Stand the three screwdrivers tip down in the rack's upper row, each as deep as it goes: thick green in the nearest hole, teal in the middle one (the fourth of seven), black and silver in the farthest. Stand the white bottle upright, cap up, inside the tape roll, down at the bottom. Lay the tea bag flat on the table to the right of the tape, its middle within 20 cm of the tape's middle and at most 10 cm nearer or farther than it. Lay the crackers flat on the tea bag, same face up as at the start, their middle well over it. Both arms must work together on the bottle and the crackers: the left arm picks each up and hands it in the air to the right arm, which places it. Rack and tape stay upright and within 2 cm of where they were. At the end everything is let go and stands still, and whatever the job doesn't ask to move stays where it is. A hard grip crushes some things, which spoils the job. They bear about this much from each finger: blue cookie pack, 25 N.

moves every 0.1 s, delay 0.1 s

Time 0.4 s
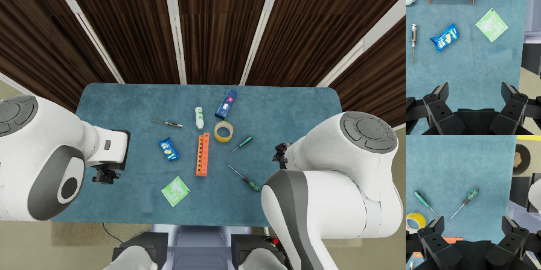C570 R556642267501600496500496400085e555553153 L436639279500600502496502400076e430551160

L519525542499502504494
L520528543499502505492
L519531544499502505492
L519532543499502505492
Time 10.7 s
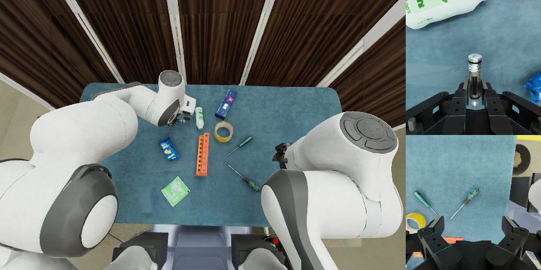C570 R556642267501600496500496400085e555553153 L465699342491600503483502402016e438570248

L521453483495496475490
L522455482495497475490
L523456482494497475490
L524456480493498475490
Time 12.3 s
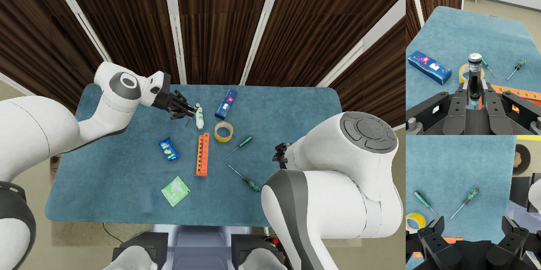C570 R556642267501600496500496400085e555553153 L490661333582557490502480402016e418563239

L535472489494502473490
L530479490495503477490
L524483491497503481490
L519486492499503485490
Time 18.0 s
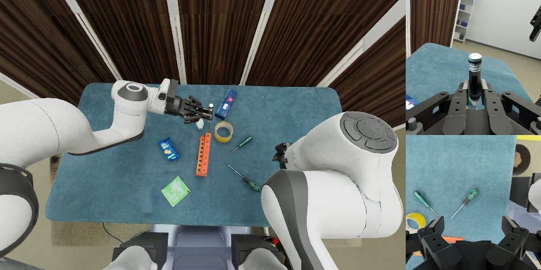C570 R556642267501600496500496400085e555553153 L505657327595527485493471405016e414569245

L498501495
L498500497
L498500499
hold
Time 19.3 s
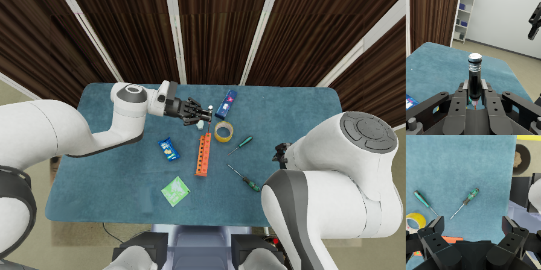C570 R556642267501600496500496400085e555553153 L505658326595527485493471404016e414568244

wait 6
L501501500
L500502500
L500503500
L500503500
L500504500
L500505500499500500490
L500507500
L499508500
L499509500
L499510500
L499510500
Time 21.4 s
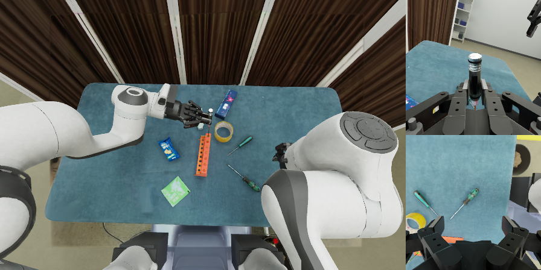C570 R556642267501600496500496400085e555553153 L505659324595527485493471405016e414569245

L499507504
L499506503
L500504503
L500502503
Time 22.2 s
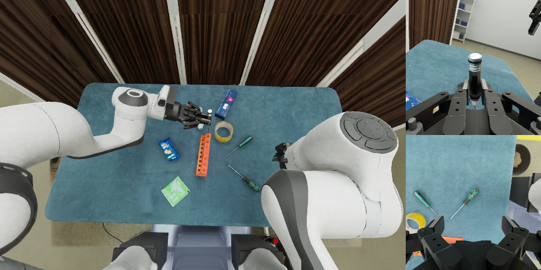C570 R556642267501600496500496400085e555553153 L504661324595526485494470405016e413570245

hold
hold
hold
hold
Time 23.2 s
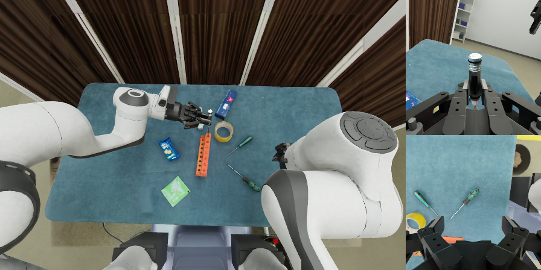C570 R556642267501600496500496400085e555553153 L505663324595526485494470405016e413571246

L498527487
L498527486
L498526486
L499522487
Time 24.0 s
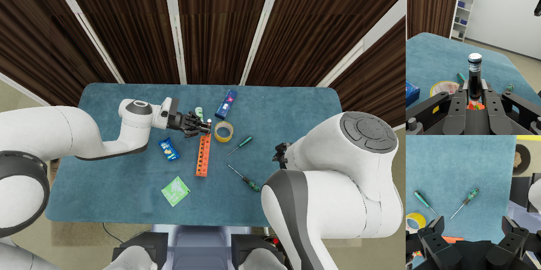C570 R556642267501600496500496400085e555553153 L504676320596526485493470405016e412576251

L499512492
L498512492
L498513491
L498513491
L498513492
L498513492
L499513493
L499513494
L499513495
L499513495502501501490
L499514495504501501490
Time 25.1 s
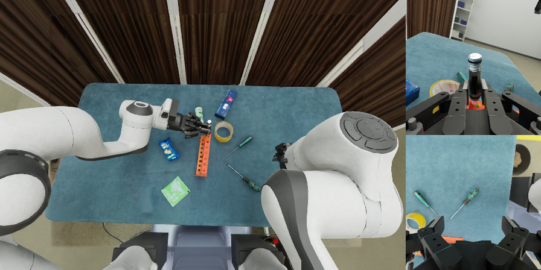C570 R556642267501600496500496400085e555553153 L504677320596526485493470405016e411576251

L499514494509501500490
L498514492514500500490
L498514489518500499490
L497515487519499500490
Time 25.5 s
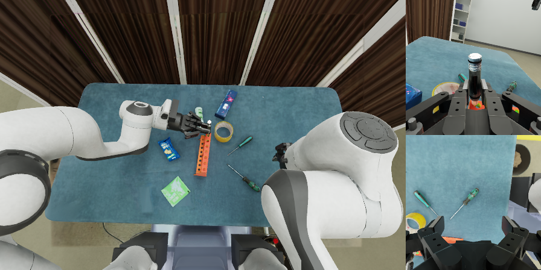C570 R556642267501600496500496400085e555553153 L504676320596525486492479403016e411576251

L496516486517499501490
L495517485514499502490
L495518486509499503490
L496519487506498504490
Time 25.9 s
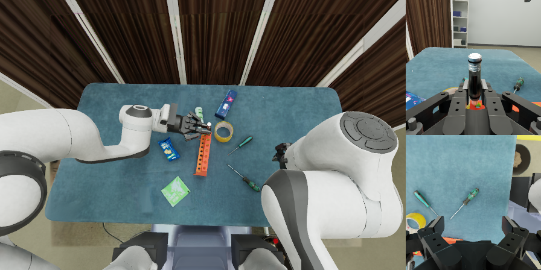C570 R556642267501600496500496400085e555553153 L505676319597522490491494401016e410576251

L496519489504498505490
L497518489502498506490
L497518489502499506490
L496518489501499506490
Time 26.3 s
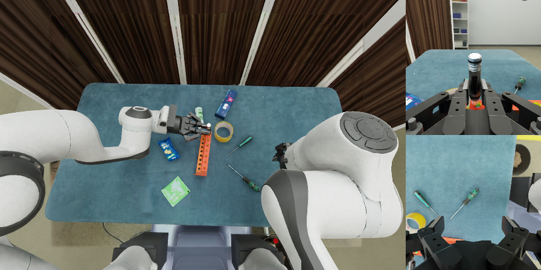C570 R556642267501600496500496400085e555553153 L505676319597521491491497400016e410576250

L496518489501499506490
L496518489501499506490
L496518489501499506490
L496518489501499506490
L496518489501499506490
L496518489501499506490
L496518489501499506490
L496518489501499506490
L496518489501499506490
L500500500500500500490
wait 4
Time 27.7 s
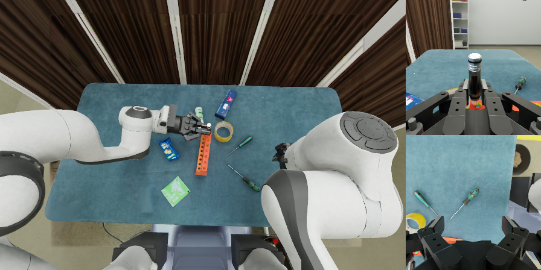C570 R556642267501600496500496400085e555553153 L505676319597521491491497400016e410576250

hold
hold
hold
L499500498500500502490
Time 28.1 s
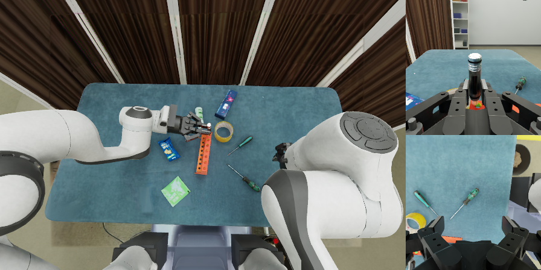C570 R556642267501600496500496400085e555553153 L505676319597521491491497400016e409576251

L499499497500500503490
L499499495501499505490
L499499495498499505490
L498499494495499506490
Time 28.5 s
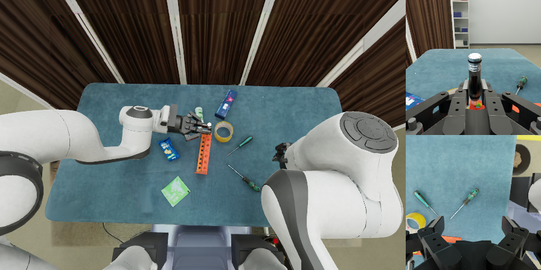C570 R556642267501600496500496400085e555553153 L505676320597522492492498400016e409576250

L497500494492500506490
L497500495489500506490
L498500496487501505490
L498501497487501505490
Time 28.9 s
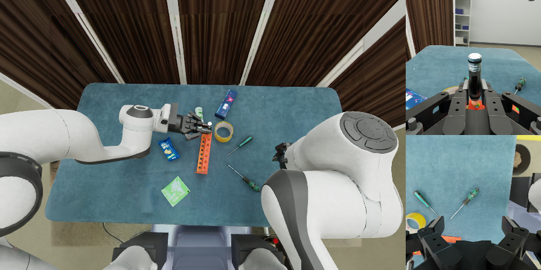C570 R556642267501600496500496400085e555553153 L505676320597524491493491401016e409576250

L499501498486501505490
L499501500486501504490
L499499500488502503490
L499499500489502502490
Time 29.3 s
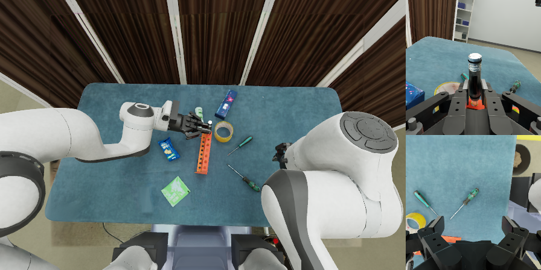C570 R556642267501600496500496400085e555553153 L505677321596527489495478403016e410576251

L499498499492502500490
L499497498495502499490
L500496497497502499490
L500496497497502499490
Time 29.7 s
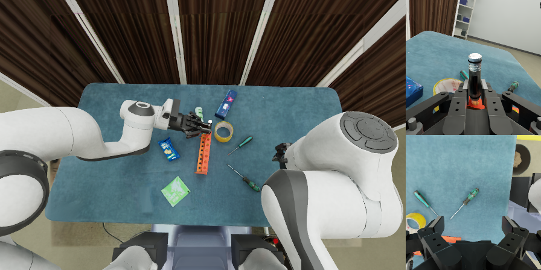C570 R556642267501600496500496400085e555553153 L505678321595528487495472404016e411576251

L500495497498503499490
L500495498
L500496499
L499497499
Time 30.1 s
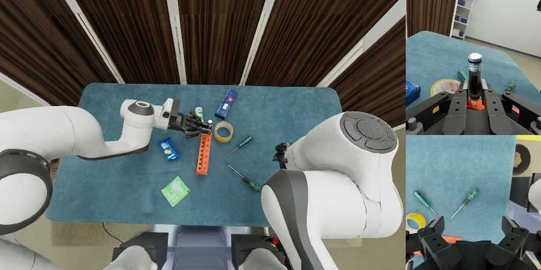C570 R556642267501600496500496400085e555553153 L505677321595527485493471405016e412577252

L499498499
L499498498
L499499498
L499499498
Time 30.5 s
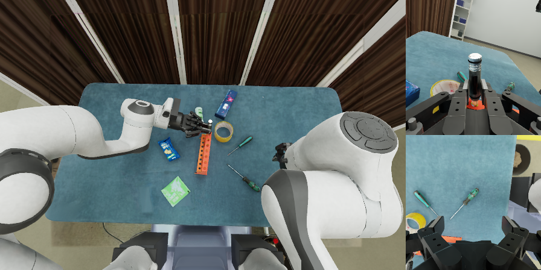C570 R556642267501600496500496400085e555553153 L505677321595527484492471405016e412577252

L499499498
L499500498
L499500498
L500501497
L500501497
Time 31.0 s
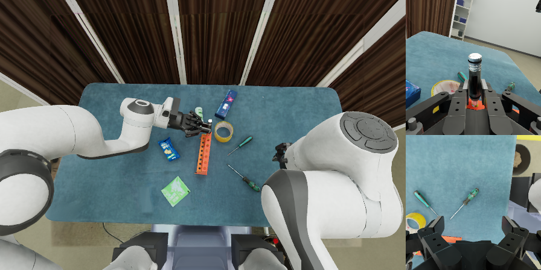C570 R556642267501600496500496400085e555553153 L505677321595527484493471405016e413576251

L500501498
hold
hold
hold
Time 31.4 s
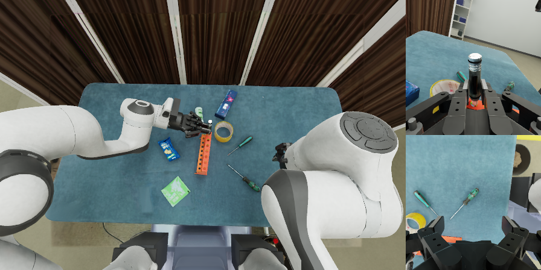C570 R556642267501600496500496400085e555553153 L505677320595527484492470405016e413576251

L500500500
L500501500
L500502500
L500503500
L500504500
L500504500
L500504500
L500505501
L500505501
L500505502
L500505501501499499490
L500505501503499499490
L500506500506499499490
L500506499509499498490
L500506498511499498490
L500504499512498498490
L500502500512498498490
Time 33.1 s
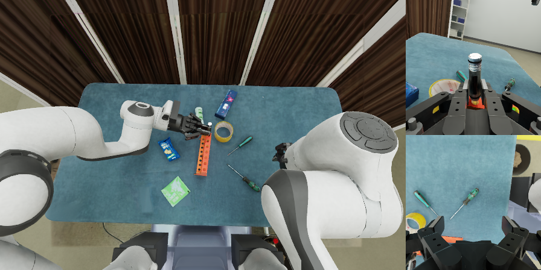C570 R556642267501600496500496400085e555553153 L504678319595527484491477403016e412576251

L500500501513497498490
L500499501513497498490
L501497501513497498490
L501496501511497499490
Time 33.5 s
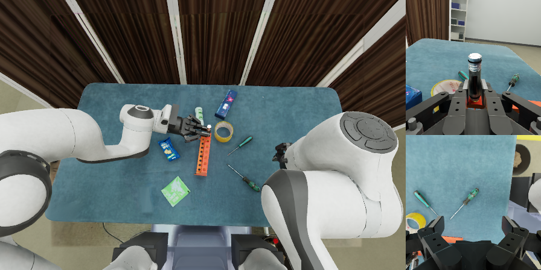C570 R556642267501600496500496400085e555553153 L504680318596526487490488401016e412576251

L502496501510497499490
L502496502507497499490
L502496503505497500490
L502496504504497500490
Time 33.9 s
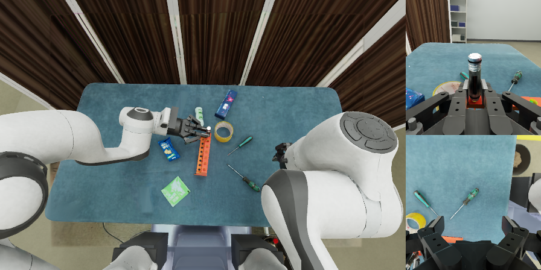C570 R556642267501600496500496400085e555553153 L504680317596526489490495401016e411575250

L502496504503497500490
L502496504502497500490
L501497503
L501498502
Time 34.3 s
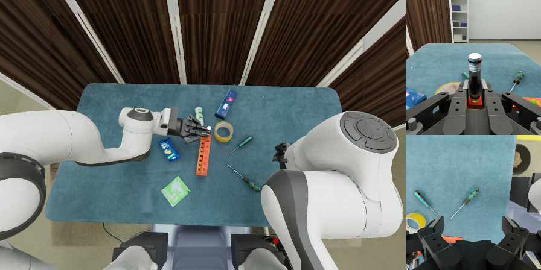C570 R556642267501600496500496400085e555553153 L504679317596527491492497400016e411575250

hold
hold
hold
hold
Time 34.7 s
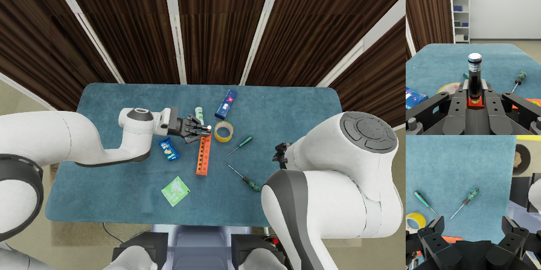C570 R556642267501600496500496400085e555553153 L504679318596527492493498400016e411574249

hold
L500501501
L500503501
L500504501
L500505501
L500507500
L500507500
L501507500
L501506501
L501506501
L501506501
L501506501
L501505501
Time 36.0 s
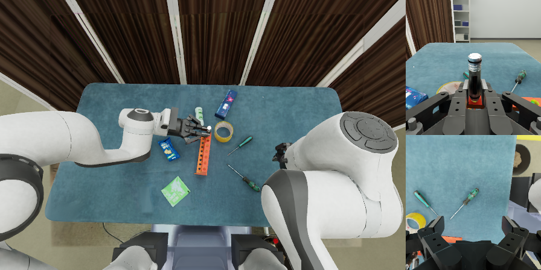C570 R556642267501600496500496400085e555553153 L504679318596527493493498400016e411574249

L500505502
L500503502
L500503502
L500503502
L500503502
L500503501
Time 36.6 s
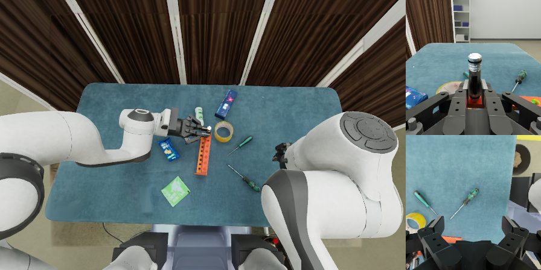C570 R556642267501600496500496400085e555553153 L504680318596527493493498400016e411575250

L500503500
L500503499
L500503499
L500503499
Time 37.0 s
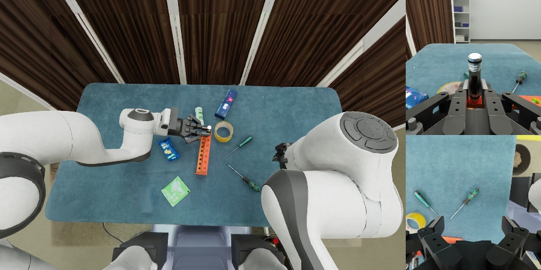C570 R556642267501600496500496400085e555553153 L505680318596526493493498400016e411575250

L500503499
R505500501 L500503499500501500522
R509499502 L500503499500501500522
R522497505501500500500 L496502499500501500522
R534495509 L494499500501501500513
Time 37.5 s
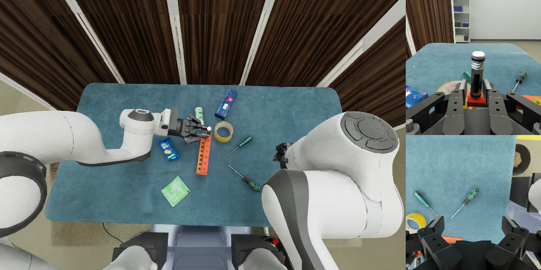C570 R556642267501600496499496400085e555553153 L504681318596526492493497400029e411576250

R545492512502499500500 L486491502
R550490515503499501500 L479486502
R543491516503499500500 L478483502
R542491517503499500500 L474473500499501503500
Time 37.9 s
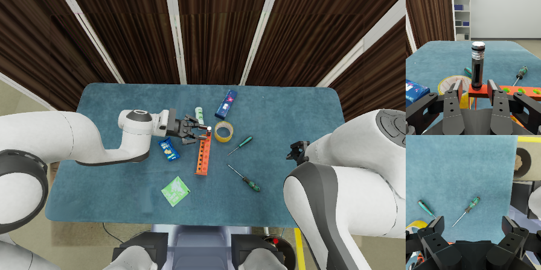C570 R567640269500600497498497400085e555552153 L501683319596527493493498400038e410576251

R541492517502498499500 L471465498497501505500
R536494516502498499500 L478453496494500512500
R530496514 L486445494492500517500
R520498511 L500440489490500522500
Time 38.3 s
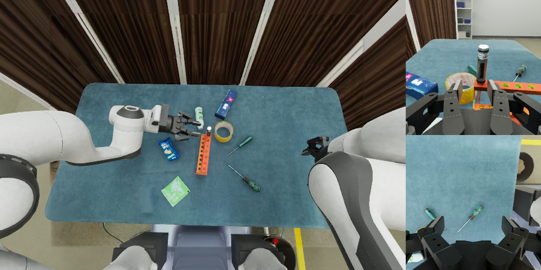C570 R578638271499600499498499400085e555551156 L494678322595531494495496400038e410573247

R513499509 L511440484489499526500
R508499508 L523447481489498528500
R507499507 L529456481489496529500
R507498507 L533471483490494530500
